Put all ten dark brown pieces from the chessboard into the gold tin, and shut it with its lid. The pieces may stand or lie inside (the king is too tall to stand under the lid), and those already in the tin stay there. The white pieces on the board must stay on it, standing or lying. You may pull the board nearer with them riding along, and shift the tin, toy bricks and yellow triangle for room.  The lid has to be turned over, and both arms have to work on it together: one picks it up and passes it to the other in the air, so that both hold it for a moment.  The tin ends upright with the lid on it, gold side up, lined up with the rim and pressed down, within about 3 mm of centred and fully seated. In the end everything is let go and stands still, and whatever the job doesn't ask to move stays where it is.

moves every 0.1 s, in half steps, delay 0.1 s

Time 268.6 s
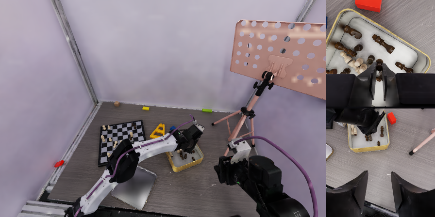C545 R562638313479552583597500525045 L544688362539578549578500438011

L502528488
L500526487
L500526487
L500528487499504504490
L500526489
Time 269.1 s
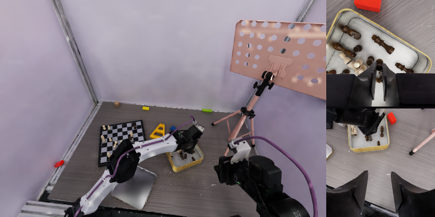C545 R562638313479552583597500525045 L544689362539578549578500437011

L501518492
L501506496
hold
L499496502
L499496502
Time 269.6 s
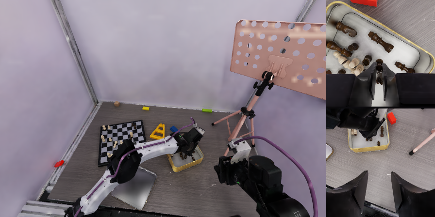C545 R562638313479552583597500525045 L545692360539579548577501436011

L498496499
L497494501
L497494501
L499494502
L499494502
L499494502
L499494502
L499494502
L499494502
L500494500
L500494500
L500494500
L500494500
L500494500500500500514
L500494500500500500510
L500494500500500500509
L500494500
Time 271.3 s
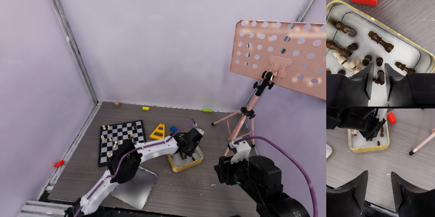C545 R562638313479552583597500525045 L544693360538579548577501436021

L500494500
L500494500
L499474502
L502456501
L495414502
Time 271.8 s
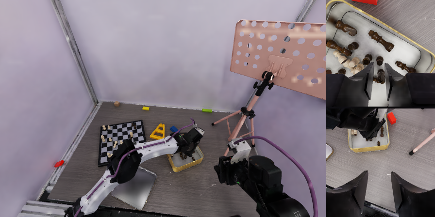C545 R562638313479552583597500525045 L544692360538580547577501436021

L488384504
L455400507500496500506
L426422509497494501506
L401448508497492503500
L418476515496492505500
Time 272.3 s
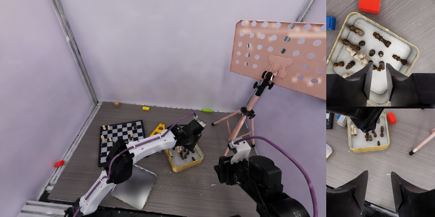C545 R562638313479552583597500525045 L541676360539578548577500437026

L418498521496492505500
L421512518496494505500
L407520515496494505500
L427504520500494500500
L433488526504492495500
